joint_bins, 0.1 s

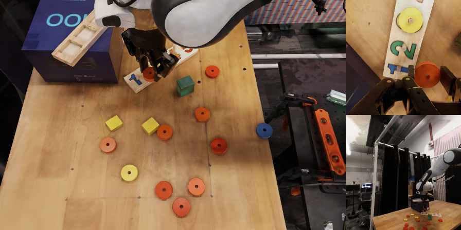R joints 7 20 -10 -114 5 134 -63, 612 -28 63, 1 0 -100, -84 55 -1, 36. Camera 530 328 552, 4 -45 -89, -100 -9 0

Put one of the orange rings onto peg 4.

124 126 125 126 128 128 128 2
